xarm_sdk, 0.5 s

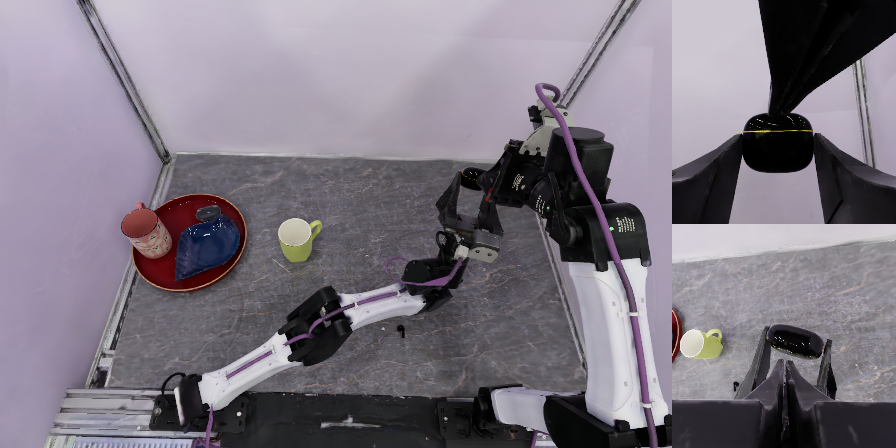R 339 -234 414, 86 19 -47, 7 -96 -26, 0. L 359 -231 374, 60 -21 77, -20 -97 -11, 54. Camera -101 24 939, 54 0 -84, 2 -100 1
right.set_servo_cartesian([339.2, -233.8, 413.6, -150.9, -57.8, -20.8])
right.set_gripper_position(0)
left.set_servo_cartesian([359.2, -231.3, 374.4, -8.1, -38.5, 173.5])
left.set_gripper_position(551)

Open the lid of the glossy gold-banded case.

left.set_servo_cartesian([360.5, -232.3, 370.4, -8.2, -39.0, 173.8])
left.set_gripper_position(314)
